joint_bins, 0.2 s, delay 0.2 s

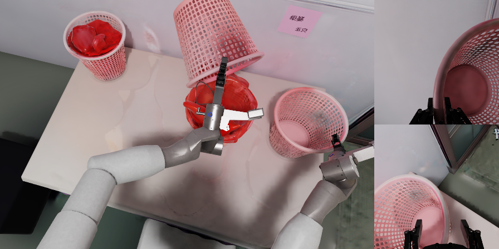R joints 27 4 24 -71 32 39 -35, 595 -463 324, 63 -35 -69, -72 -60 -35, 65. L joints -60 4 91 -56 -6 52 58, 668 22 577, 93 5 37, 38 -5 -92, 18. Camera 153 9 1256, 38 10 -92, 25 -97 0

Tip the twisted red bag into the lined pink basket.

128 128 128 128 128 128 128 237 131 128 110 124 124 130 127 0
